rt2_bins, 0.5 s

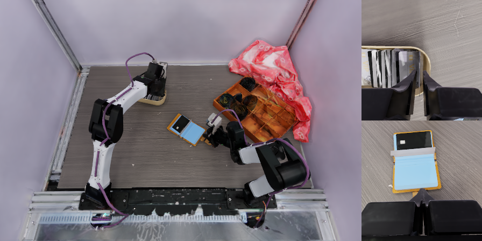R 287 -129 36, 58 71 -40, 78 -63 -1, 0. L 519 83 56, 60 -18 -78, -25 -97 3, 13. Camera -158 -29 966, 49 1 -87, -1 -100 -2

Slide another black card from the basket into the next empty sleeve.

0 128 128 128 128 128 128 255 128 128 127 128 128 128 219
